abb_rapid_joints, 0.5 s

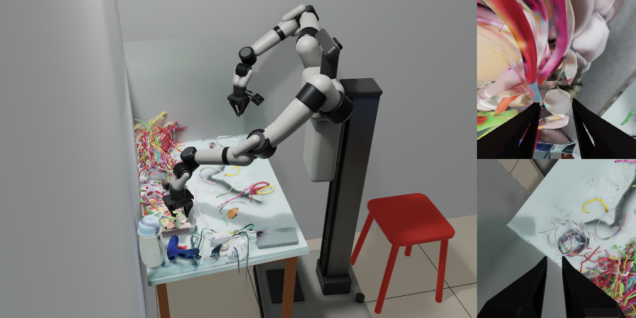R joints -66 99 -79 -124 -29 -30 -55, 266 -314 215, 0 0 -100, 61 79 0, 21. L joints -45 5 -51 -50 -26 53 -65, 534 133 34, -4 8 -100, -92 -40 0, 44. Camera 453 1585 1280, -8 -82 -56, -100 9 0
T_ROB_R: MoveAbsJ [-65.6,99.2,-78.6,-123.8,-29.4,-30.5,-55.4], vmax, fine, tool0;
T_ROB_R: g_MoveTo 20.5;
T_ROB_L: MoveAbsJ [-44.6,5.2,-51.2,-50.5,-26.1,52.8,-64.9], vmax, fine, tool0;
T_ROB_L: g_MoveTo 44.2;

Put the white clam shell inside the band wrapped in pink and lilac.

T_ROB_R: g_MoveTo 21.5;
T_ROB_L: MoveAbsJ [-44.1,5.1,-51.1,-50.4,-26.2,52.6,-64.5], vmax, fine, tool0;
T_ROB_L: g_MoveTo 38.6;
